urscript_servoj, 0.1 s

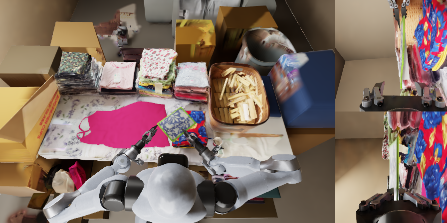R joints -163 -23 74 122 159 22 -49, 416 -77 220, 74 67 -2, -3 -1 -100, 8. L joints 87 -33 -12 -126 57 6 -15, 413 93 238, 80 -61 0, 4 5 -100, 64. Camera -94 18 1323, 50 1 -86, 4 -100 2
servoj([-2.8381, -0.4016, 1.2890, 2.1370, 2.7727, 0.3844, -0.8520]) # right
rq_move(233) # right
servoj([1.5249, -0.5811, -0.2133, -2.2018, 0.9986, 0.1009, -0.2679]) # left
rq_move(73) # left

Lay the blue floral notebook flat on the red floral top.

servoj([-2.8552, -0.3028, 1.2407, 2.1230, 2.7685, 0.3927, -0.8628]) # right
rq_move(255) # right
servoj([1.5247, -0.5811, -0.2135, -2.2014, 0.9976, 0.1003, -0.2669]) # left
